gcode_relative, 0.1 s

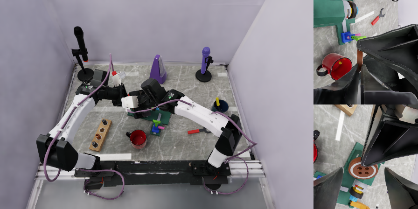R 261 85 243, 17 74 -65, 85 22 47, 73. L 268 111 250, 24 -75 -61, -23 -66 72, 8. Camera -165 17 978, 51 -4 -86, -2 -100 3

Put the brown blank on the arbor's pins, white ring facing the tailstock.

T1 G91 G1 X-3.0 Y-7.9 Z6.0 A-0.2 B0.1 C0.0 S72.8
T2 G91 G1 X0.0 Y0.0 Z0.0 A0.0 B0.0 C0.0 S0.0
